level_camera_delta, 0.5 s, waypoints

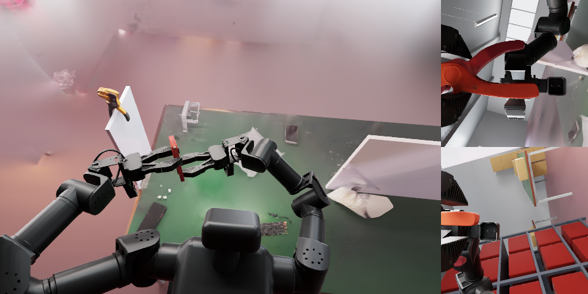R -126 820 466, -94 1 -34, 33 -23 -92, 44. L -126 742 471, 94 1 33, -32 25 91, 45. Camera 1222, 2 82 57, 100 -3 0

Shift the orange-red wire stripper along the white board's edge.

R508502506500501499502 L478498492501498502455
